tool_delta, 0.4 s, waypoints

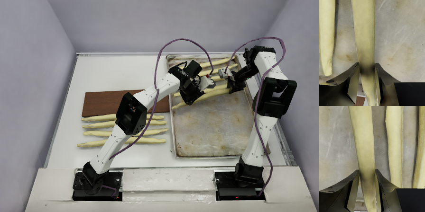R 369 776 546, -52 85 -7, -16 -2 99, 27. L 162 784 483, 50 86 12, 32 -6 -94, 26. Camera 859, 1 87 50, 100 -1 0

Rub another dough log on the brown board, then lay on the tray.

R485500486497496500493 L527488498509511510493
